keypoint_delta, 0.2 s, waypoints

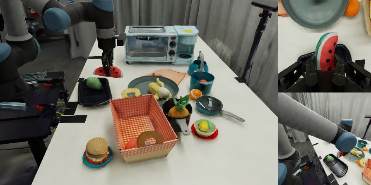R -136 401 826, 0 100 0, -8 0 -100, 43. Camera 542, 0 54 84, 100 0 0

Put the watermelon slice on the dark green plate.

R556497522488500461508500542
